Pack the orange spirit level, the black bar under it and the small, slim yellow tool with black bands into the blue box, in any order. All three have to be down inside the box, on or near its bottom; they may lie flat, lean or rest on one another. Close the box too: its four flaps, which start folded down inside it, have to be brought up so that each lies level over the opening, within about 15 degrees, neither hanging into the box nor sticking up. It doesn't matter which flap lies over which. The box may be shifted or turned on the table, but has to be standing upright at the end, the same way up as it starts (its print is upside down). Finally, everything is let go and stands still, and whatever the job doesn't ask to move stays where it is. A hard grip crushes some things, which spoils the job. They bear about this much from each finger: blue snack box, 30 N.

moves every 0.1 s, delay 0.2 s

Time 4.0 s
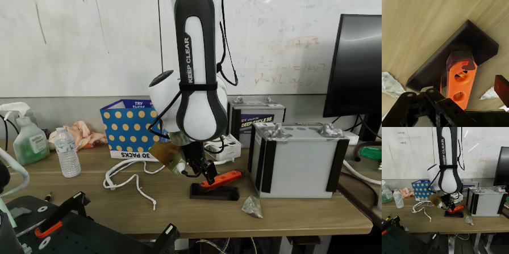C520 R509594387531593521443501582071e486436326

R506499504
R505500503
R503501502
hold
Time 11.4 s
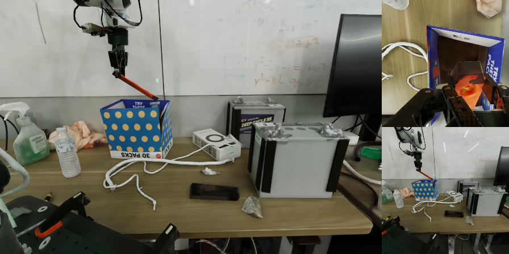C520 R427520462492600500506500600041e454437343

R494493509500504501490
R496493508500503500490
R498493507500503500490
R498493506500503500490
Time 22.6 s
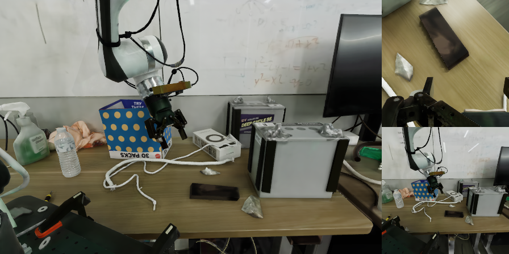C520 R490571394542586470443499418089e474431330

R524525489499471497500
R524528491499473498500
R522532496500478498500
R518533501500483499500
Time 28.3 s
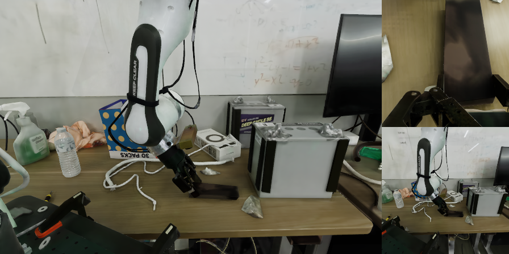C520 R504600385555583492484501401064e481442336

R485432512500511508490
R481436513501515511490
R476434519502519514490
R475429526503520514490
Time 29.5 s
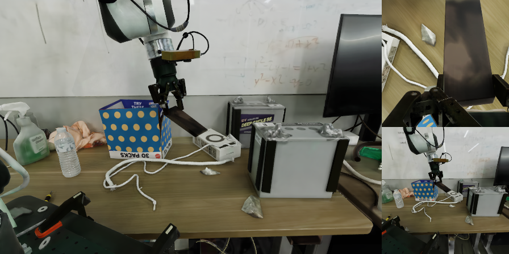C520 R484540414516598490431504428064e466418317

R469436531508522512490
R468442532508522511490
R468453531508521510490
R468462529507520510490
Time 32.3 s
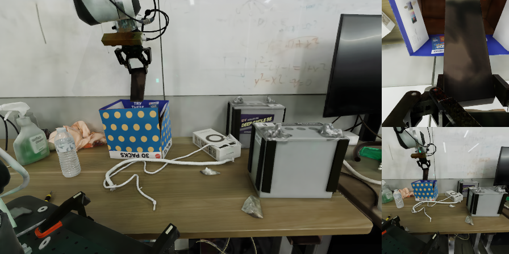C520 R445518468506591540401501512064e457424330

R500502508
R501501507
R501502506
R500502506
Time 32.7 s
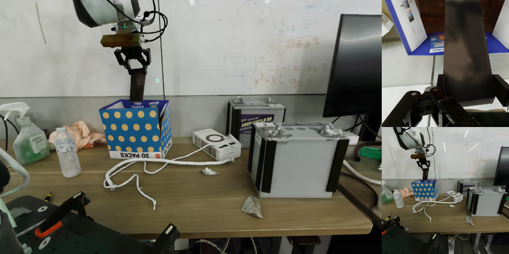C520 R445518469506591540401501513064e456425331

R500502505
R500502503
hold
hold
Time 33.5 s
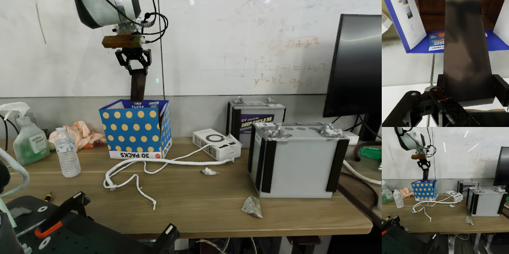C520 R445519471506591540401501513064e457427333

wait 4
R500514501
R499529503499499500490
R499541505
R497550506
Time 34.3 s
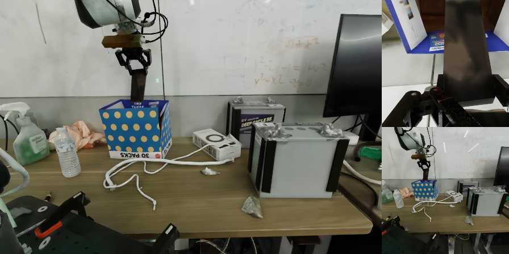C520 R445520471507592539401502513064e457428334

R497553507500499502490
R496551508
R497550508499499503490
R497549508499499502490
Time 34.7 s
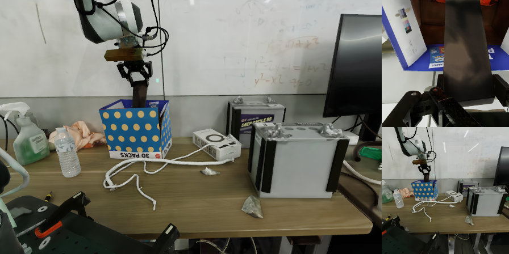C520 R445535470507593536401503512064e458432338

R497545509499500502490
R497546511498500502490
R496548511497500503490
R496548511496500503490
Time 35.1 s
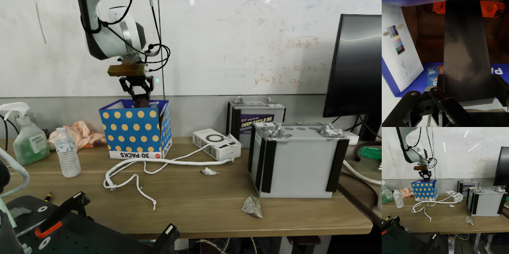C520 R445550469506595531401502512064e458440344

R496550511494499502490
R496551510492499502490
R495548510492499502490
R495534510494499502490
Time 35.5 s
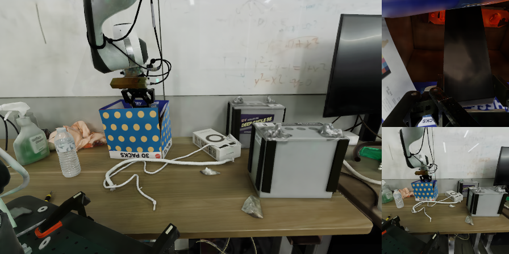C520 R445562470505597525401502512064e459447349

R494530508495499502490
R494526506495499502490
R494525503494499503490
R493524503494499503490
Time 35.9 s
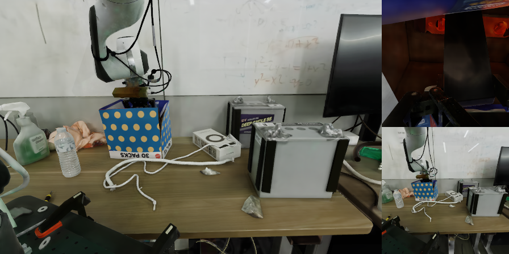C520 R444572471505598519401503512064e458455354

R494521503495498503490
R494518503496498503490
R494516502497499503490
R494515502497499503490
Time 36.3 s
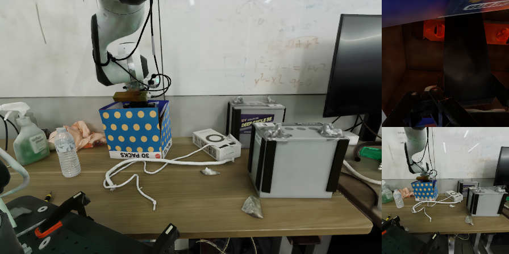C520 R443577471505599514401503512064e457460356

R494514501497499503490
R494514501497499503490
R495511501497499503490
R495509502498499503514
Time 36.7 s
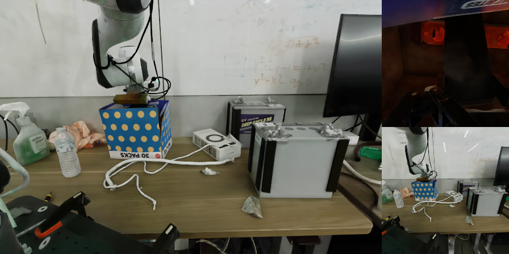C520 R443580470505599512401503512064e457463357

R496506502499499503512
R496505502499499503511
R496505501499499503505
R496506500499499503500
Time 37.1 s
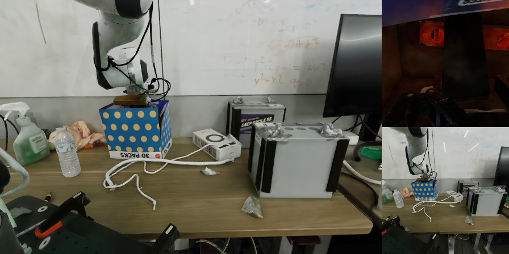C520 R443581471504599511401503512076e456465357

R497506500
R498505500
R499503501
hold
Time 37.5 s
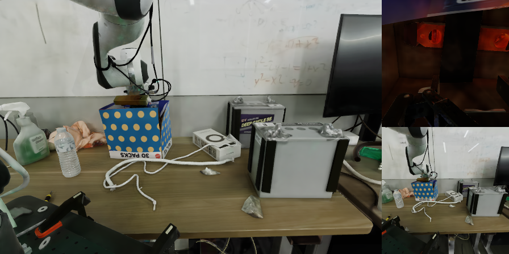C520 R442582471502599510401501511075e456465358

hold
hold
hold
hold
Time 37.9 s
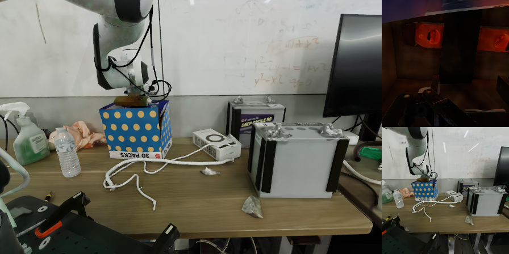C520 R442582471502599510401501511075e456465358

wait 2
R500476497
R500453495
R500431494500500500486
R500418490499499500487
R499413485498499500465
R500415481497499500475
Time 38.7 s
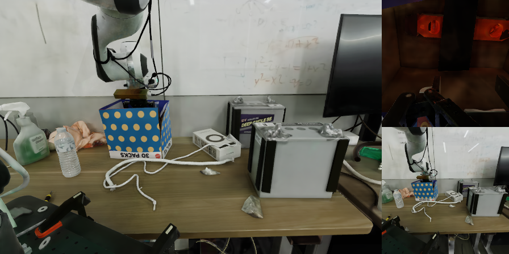C520 R441565474502599513401500512062e456458355

R498433474496499500476
R495449468496498500486
R488470459495498500500
R483484452494497500500
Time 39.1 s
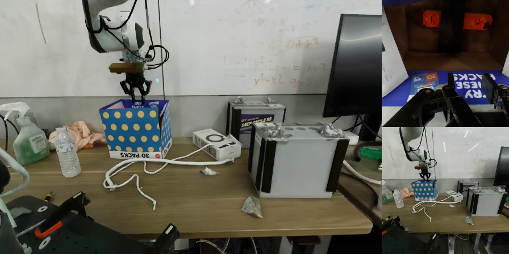C520 R440546473501599512401500511037e455448351

R480492445494497500500
R479495441494498499500
R480495441495498499500
R480494441496499499500
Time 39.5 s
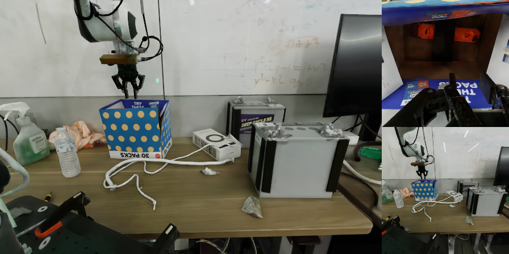C520 R433543463500600507400499508037e454441346

R480493441496499499500
R481494443497500499500
R481494443498500499500
R481495443498500499500
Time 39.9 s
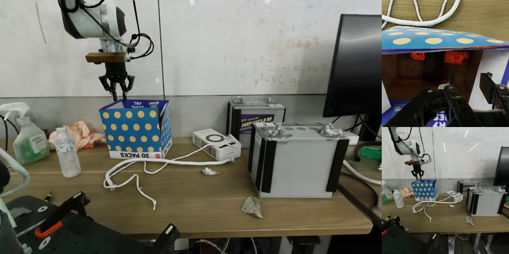C520 R425542450500600501400500504037e452433341

R482495444498500499500
R482495444498500499500
R482495445498500499500
R482495446499500499500
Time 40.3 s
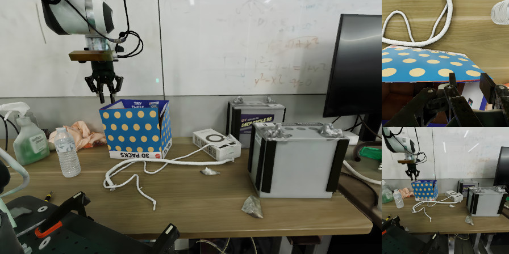C520 R417542438499600497400499502037e450427335

R482495446499500498500
R483495445499500498500
R484496446499500498500
R484496447499500498500
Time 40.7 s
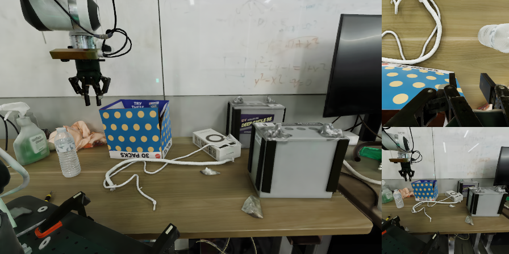C520 R409541425499600493400498499037e447422329

R484496447499500498500
R484496448499500498500
R484496448499500497500
R484497448499500497500
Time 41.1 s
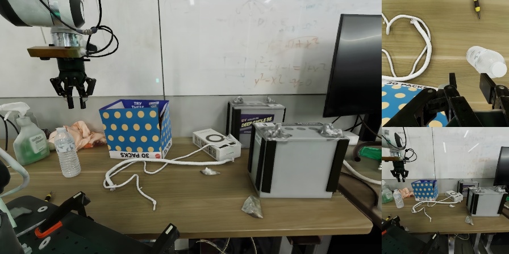C520 R401540412498599489400497497037e444418323

R485497449499500497500
R485497449499500496500
R487497451499500496500
R490498456500500496500
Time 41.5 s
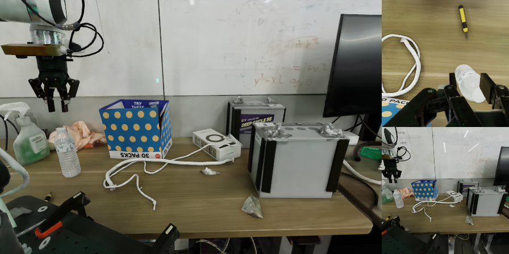C520 R392540399498599485400497494037e440414316

R494498461500500496500
R501498471501501496500
R503499475501501496500
R504499478501501496500
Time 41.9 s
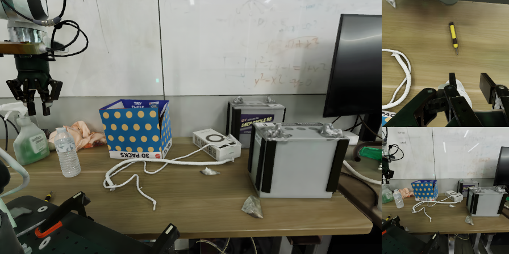C520 R387539391498599483400497493037e438412312

R503500479501501496500
R503500480501501496500
R503500481501502497500
R504499481501502497500
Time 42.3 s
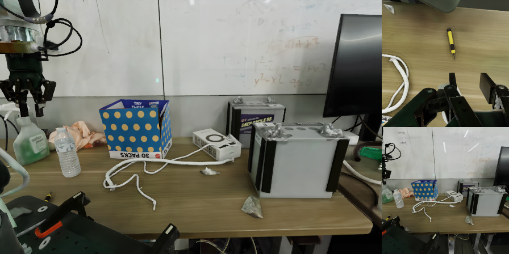C520 R385539387499598483400497492037e437411310

R504499482501502496500
R505499483501501496500
R506500485501501496500
R507500487501502496500
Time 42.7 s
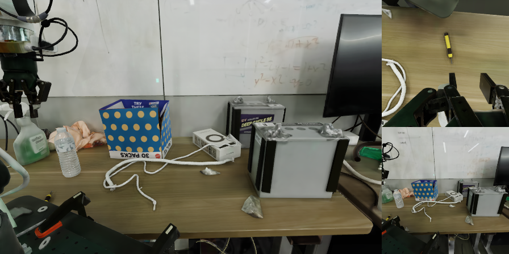C520 R383539385498598482400497491037e436411308

R509500489501502496500
R509500490501502496500
R509500490501502496500
R509500490501502496500
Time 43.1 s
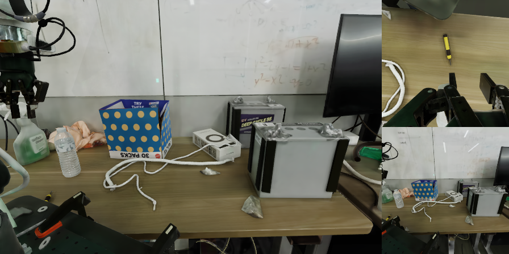C520 R383539384498598482400497491037e436411308

R509499491501502497500
R508499494501501497500
R506499497
R504499500
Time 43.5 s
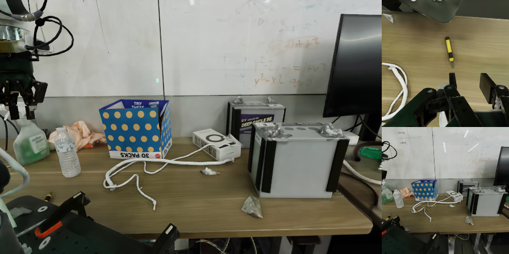C520 R384539381501598482400500493037e435410306

R502500502
R500501502
R499501502
R498501501
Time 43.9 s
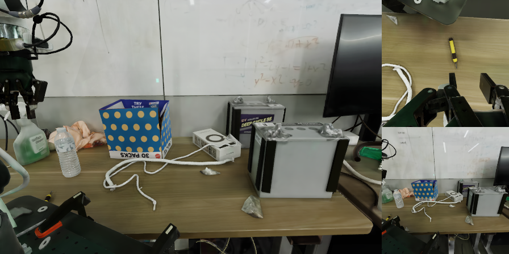C520 R386538381502598483400501493037e435410304

R498501501
R498501501
R498501501
R498501502
R498501502
R500516501498500504500
R501530501496500507500
R502544501495500510500
R503553501495500513500
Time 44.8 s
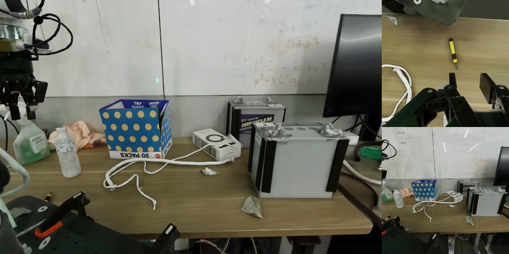C520 R386540381501598481400500493037e436411307

R503557501495500514500
R502557500495500514500
R500553500495501513500
R498552499495501512500
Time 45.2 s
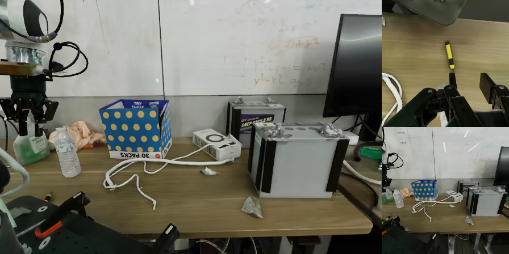C520 R388555380491597476401489493037e440415317

R497552499496501511500
R497551499496501510500
R496552500497501509500
R495552500498501508500
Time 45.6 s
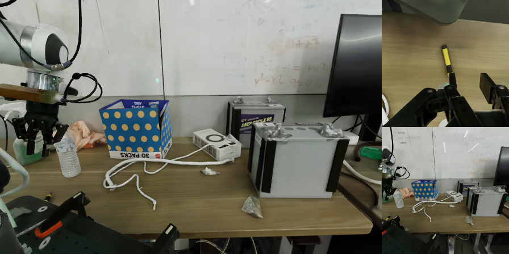C520 R388569379481594471402479495037e446422329

R495550501499500506500
R496539502500500504500
R496534502
R496530503
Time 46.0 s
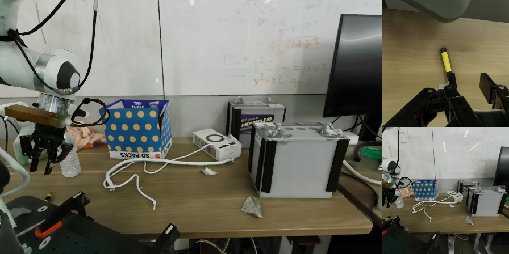C520 R387582377474591468404472498037e450431339

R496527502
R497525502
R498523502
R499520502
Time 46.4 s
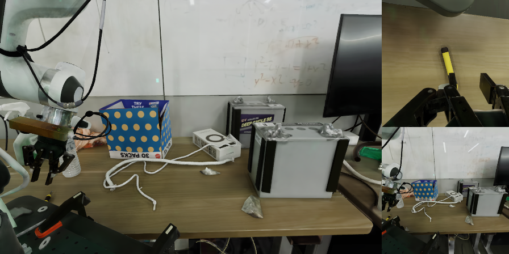C520 R386588377472590468405470498037e451436343

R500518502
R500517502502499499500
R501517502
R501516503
